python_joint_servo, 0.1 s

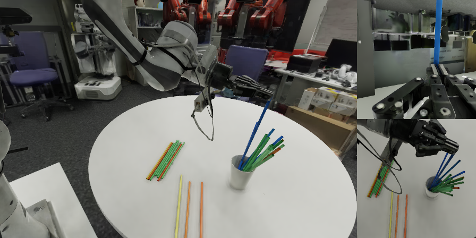R joints 35 13 -44 -122 -94 126 132, 620 -264 372, 33 -92 -22, 94 35 -1, 6. Camera 132 -418 545, 61 62 -49, 72 -69 2
arm.servo_j([0.607, 0.226, -0.774, -2.128, -1.634, 2.202, 2.296])
arm.gripper.move(0.006)

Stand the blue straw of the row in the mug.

arm.servo_j([0.584, 0.296, -0.760, -2.130, -1.642, 2.231, 2.368])
arm.gripper.move(0.000)
